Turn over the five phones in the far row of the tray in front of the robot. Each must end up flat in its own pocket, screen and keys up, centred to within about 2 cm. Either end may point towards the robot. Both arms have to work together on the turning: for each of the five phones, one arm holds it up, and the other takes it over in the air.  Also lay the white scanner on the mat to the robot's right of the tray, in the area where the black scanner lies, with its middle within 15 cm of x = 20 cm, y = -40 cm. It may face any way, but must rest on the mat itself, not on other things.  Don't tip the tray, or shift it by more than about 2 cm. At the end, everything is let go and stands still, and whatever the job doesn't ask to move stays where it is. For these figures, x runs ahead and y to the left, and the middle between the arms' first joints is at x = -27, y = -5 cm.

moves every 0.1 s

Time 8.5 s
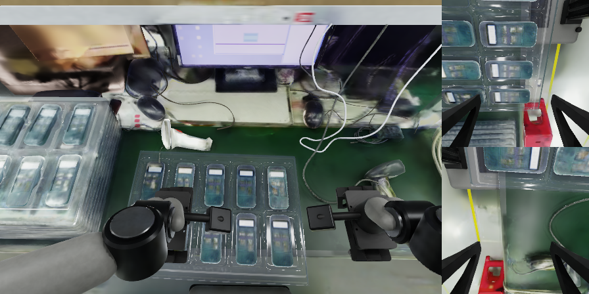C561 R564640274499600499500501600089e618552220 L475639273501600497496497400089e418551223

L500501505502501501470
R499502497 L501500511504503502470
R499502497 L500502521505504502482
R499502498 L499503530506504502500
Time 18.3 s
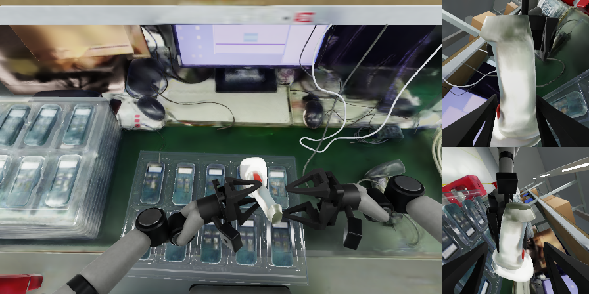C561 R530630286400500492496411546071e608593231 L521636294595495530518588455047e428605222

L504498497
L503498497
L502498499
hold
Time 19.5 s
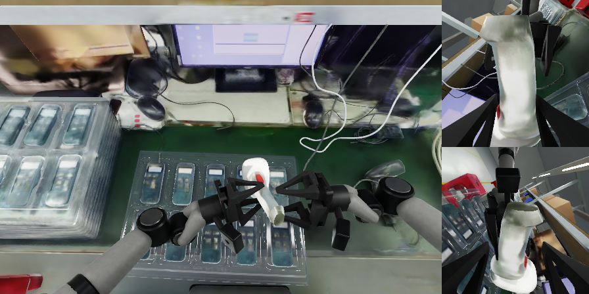C561 R525630286400500493497411545068e607595231 L522636293596495529518588455047e428605222

R476502495 Le504513488
R481502496e496509497
R488503497e498508496
R492502498
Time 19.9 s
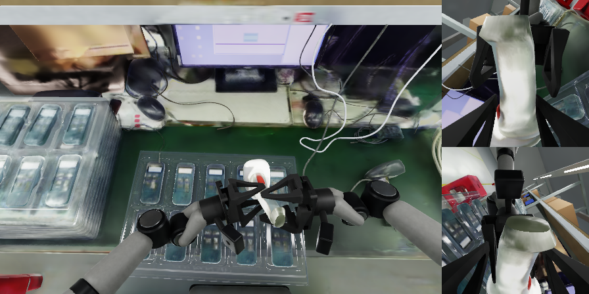C561 R518632284400501491496411545068e605598230 L522637292596496528517588455047e429608220

R497501501499501500460 L498499501e502508492
R498499501500501500460 L499498501e502508492
R499500500500501500474
R499501499500500500483 L501498500
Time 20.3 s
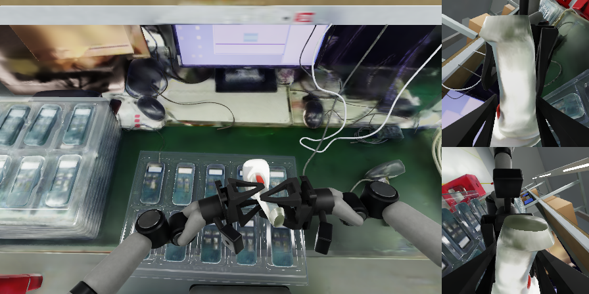C561 R518631284400500493497411546045e605598230 L522637292596497528516588455047e430609218

R498500500499500500483 L501498501
R499500500499500500483 L501498501
L500498501500499499519
L500497500500499499519
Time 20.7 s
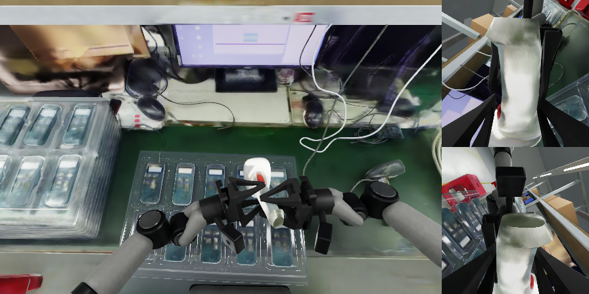C561 R517632284400500493496411546042e605598230 L523635292596495528518588455057e430610218

R499499500500500500486 L499502500500500501515
R499500500500500500486 L497506501
R499500499500500500486 L497505501
L498504500
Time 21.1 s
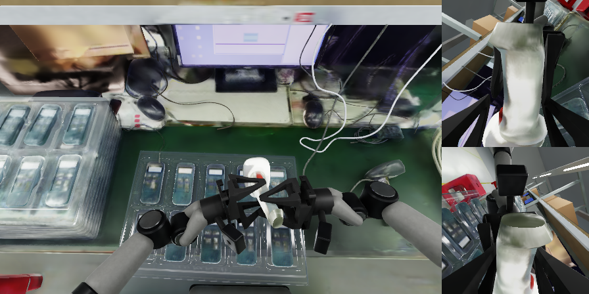C561 R517631284400500493496411546042e605598230 L523634292596494528519588455065e430610218

L499503500
R508500501 L493501499
R515500502 L486501499
R525499502502501492490 L482503499501503509500
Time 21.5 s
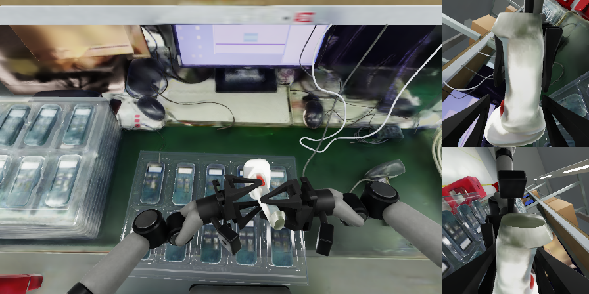C561 R519632283400501492495411546042e606597230 L520635292596496528516588455065e428608218

R534498505505502483490 L484503500502505516500
R540495507506502480490 L489501501503507520500
R540493508506502481490 L495497502504507518500
R529498505503501487490 L499499500502505512500
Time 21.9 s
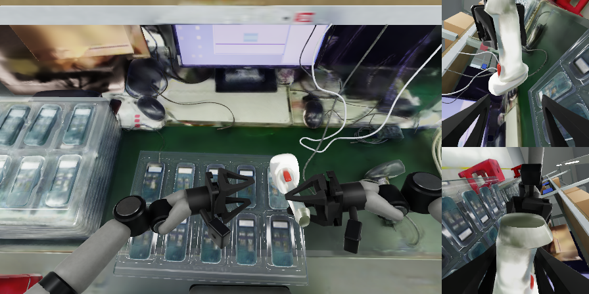C561 R533631285404526495474412541042e615583227 L515636294596518521492591459065e423600221

R529498504503501488490 L501502500501505511500
R532497504504501486490 L503503501501505513500
R534497504504501486490 L503502502502505513500
R537498508504502486490 L504500503502505512500
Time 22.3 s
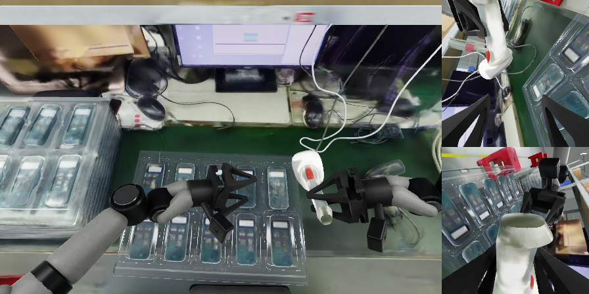C561 R545631286409542497460417538042e618573224 L515637295593534517475589462065e423596224

R537499506504501486490 L507503502502506513500
R537498506505501486490 L507503503502505513500
R540499506505501485490 L509502505502505513500
R541500506505501485490 L510504504502506514500
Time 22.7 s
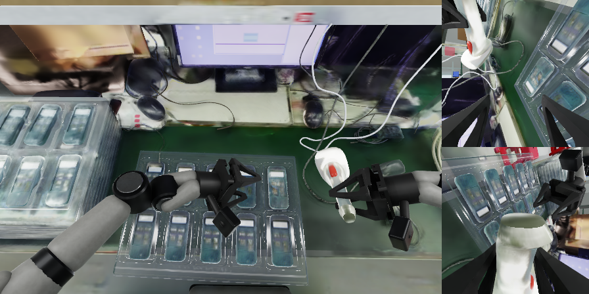C561 R556631287417556500448422536042e620566222 L516639297587548513459584465065e423593227

R541498508505501485490 L511503505503506513500
R542499507505501485490 L511504507503505513500
R542499507504501485490 L510507507502505514500
R544500506504501485490 L512506506502505514500
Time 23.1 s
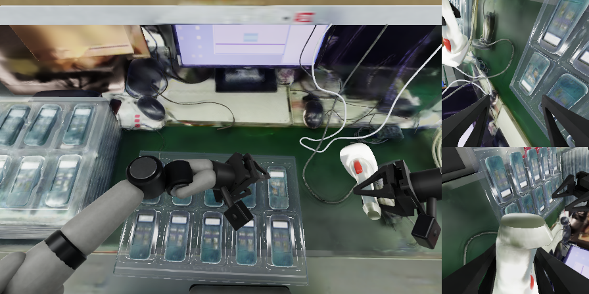C561 R572632289431572505433433533042e621560219 L520641300576564508440575472065e427592234

R529499505503500491490 L508502504502503508500
R528499505503500491490 L508503504502504508500
R534501505504501488490 L509508505501505512500
R540500506505501486490 L513507507502505514500
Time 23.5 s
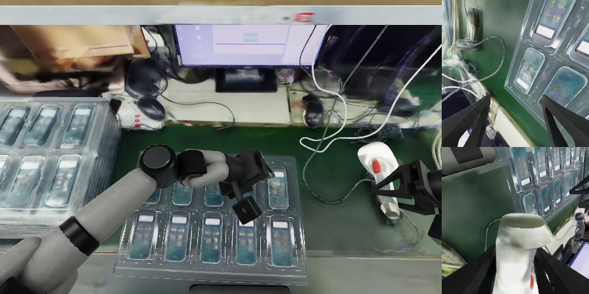C561 R584634290442581507424443531042e622557218 L523643302567574506428566477065e431591239

R544500508505502484490 L516504507503506513500
R542501509505502485490 L514507508502506514500
R541503508505501485490 L513508507502505513500
R542504508505502484490 L515507507503506514500
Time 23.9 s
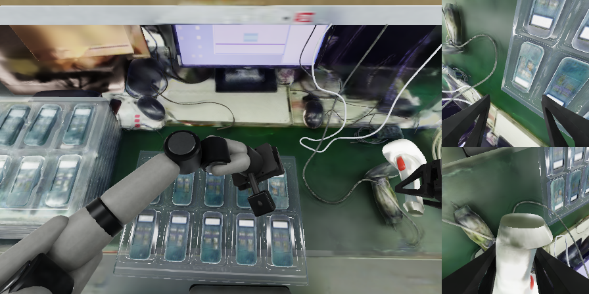C561 R598636292459590513414457529042e622554216 L528645306552585504416552484065e438590246

R541506507505502484490 L515509506503506515500
R536505506504502486490 L513507506502505513500
R537507505504502485490 L514508506502506514500
R538510506505501483490 L512512507503507517500
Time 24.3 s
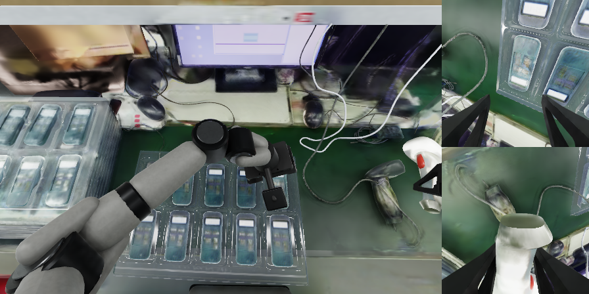C561 R612639294478596519408473529042e623552214 L531649309534594504407535490065e447589252

R531508504504501486490 L512508504503506512500
R528510503504501485490 L514507504503506513500
R532515504505501481490 L511514506503507518500
R532521501503501483490 L512518504503508521500
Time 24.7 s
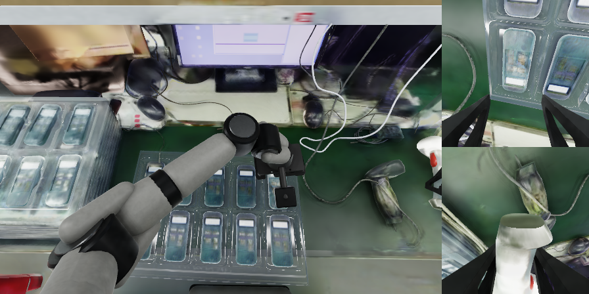C561 R622643297498597526405490529042e623552213 L534654312517598506401517497065e457588257

R527523498501501489490 L515514502503509519500
R515514500501501494490 L509507502503506512500
R510514501 L505508501502503505500
R507517501 L500512501
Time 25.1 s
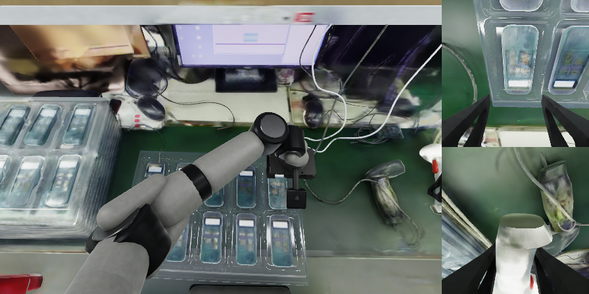C561 R629651296508596526405500530042e623555214 L538658313500600509400500504065e468587260

R507517502 L500515500
R505510501 L503509497
R503505504 L503507497
R503504505 L502507498
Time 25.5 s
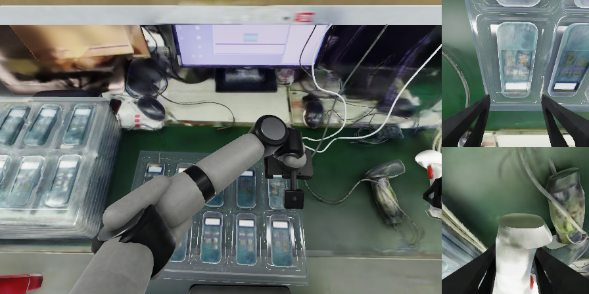C561 R630656295509596525405501530042e623559215 L538661314499600509400499504065e470588260

R503506504 L501509497
R502506503 L501508497
R502505503 L501507498e503498501
R503503504 L501506498
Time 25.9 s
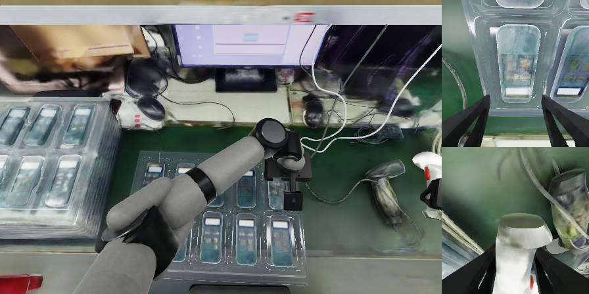C561 R630659295509596525405501530042e623561215 L538664313500600508400499504065e470588260

R503502504 L501505498
R503502504 L502502500
R503502504 L501502500
R503500504 L500502499
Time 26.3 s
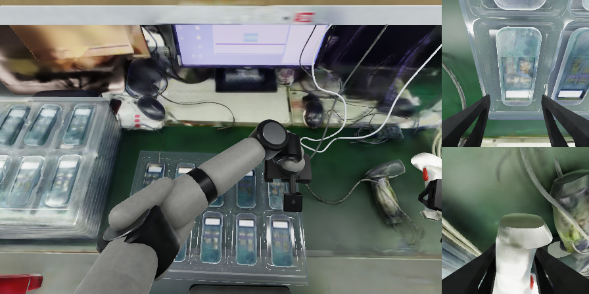C561 R630661295509596525405501531042e623562216 L538665313500600508400499505065e471588260

R503498504 L500502499
R503497504 L500502499
R503497504
R503497504
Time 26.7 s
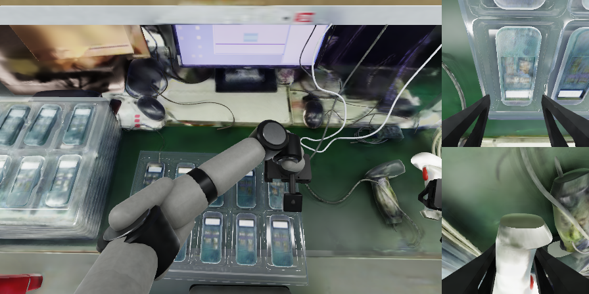C561 R630661296509596525405500530042e623562216 L538665313500600508400499505065e471588260

R503498502 L500502499
R502499501
hold
hold
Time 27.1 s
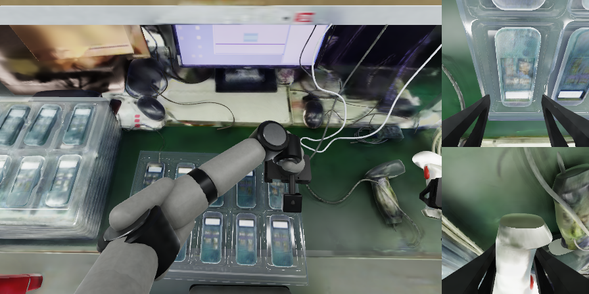C561 R631660296509596526405500530042e623562216 L538665313499600509400499505065e471588260

hold
hold
R500508500 L499503499
R500516500 L498505497499501500500
R498523499 L498509498
